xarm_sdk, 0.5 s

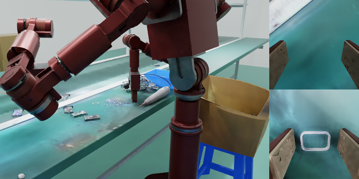R 239 -28 12, 0 1 -100, 64 -76 0, 43. L 380 432 113, 22 -16 -96, -59 -80 0, 55. Camera -444 939 440, 55 -78 -31, -82 -58 0
right.set_servo_cartesian([238.8, -27.7, 12.1, -179.7, -0.3, 40.1])
right.set_gripper_position(498)
left.set_servo_cartesian([379.8, 431.6, 112.8, -179.8, -15.5, -36.5])
left.set_gripper_position(627)

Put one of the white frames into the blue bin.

right.set_servo_cartesian([238.9, -27.7, 12.0, -179.7, -0.2, 40.1])
right.set_gripper_position(245)
left.set_gripper_position(630)
